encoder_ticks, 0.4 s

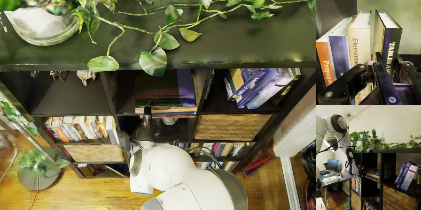R joints 10 15 11 -144 -152 109 -101, 617 126 444, 99 -10 -4, 4 -3 100, 23. Camera 76 118 1518, 45 -2 -89, -5 -100 0
2163,2222,2168,411,319,3286,896,23

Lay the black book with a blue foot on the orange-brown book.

2156,2176,2162,423,336,3400,868,38
